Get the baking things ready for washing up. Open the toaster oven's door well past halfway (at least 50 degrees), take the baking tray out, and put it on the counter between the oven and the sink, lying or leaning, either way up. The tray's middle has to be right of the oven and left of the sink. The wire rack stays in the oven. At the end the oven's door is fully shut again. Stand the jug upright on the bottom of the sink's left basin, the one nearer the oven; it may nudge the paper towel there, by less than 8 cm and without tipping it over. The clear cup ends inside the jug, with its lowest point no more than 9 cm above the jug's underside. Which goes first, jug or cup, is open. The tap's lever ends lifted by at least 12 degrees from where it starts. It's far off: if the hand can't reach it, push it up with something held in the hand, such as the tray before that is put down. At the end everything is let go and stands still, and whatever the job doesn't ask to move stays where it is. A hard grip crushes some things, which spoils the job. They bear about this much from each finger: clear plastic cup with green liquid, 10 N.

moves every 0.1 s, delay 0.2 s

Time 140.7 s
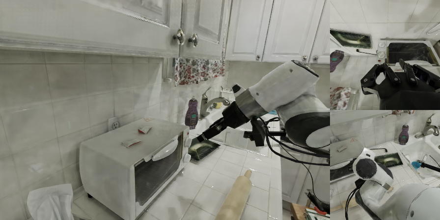C517 R534567388442572538445500417050e670483324

hold
hold
hold
hold
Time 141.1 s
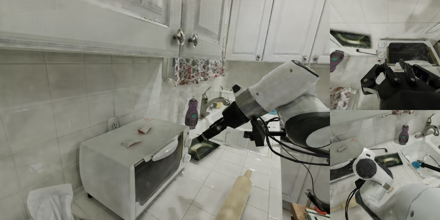C517 R534567388442572538445500417050e670483324

hold
hold
hold
hold
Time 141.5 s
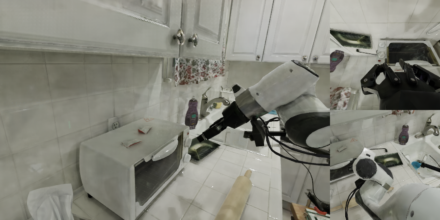C517 R534567388442572538445500417050e670483324

done
